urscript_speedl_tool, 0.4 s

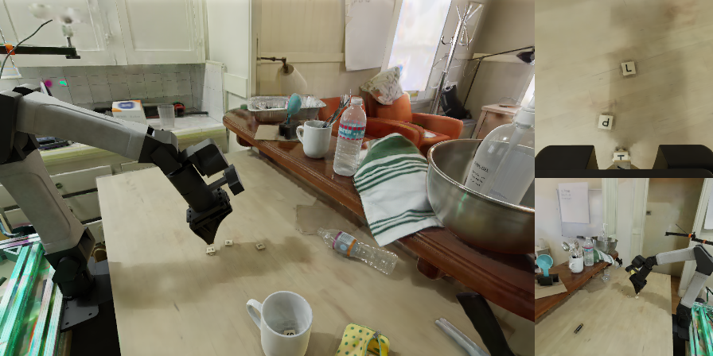R -130 439 514, 44 89 11, 26 0 -97, 15. Camera 488, 1 47 88, 100 -3 0

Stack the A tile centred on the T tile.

speedl(in_tool([-0.005, 0.000, 0.027, 0.01, 0.01, 0.00]), a=5)
rq_move(223)
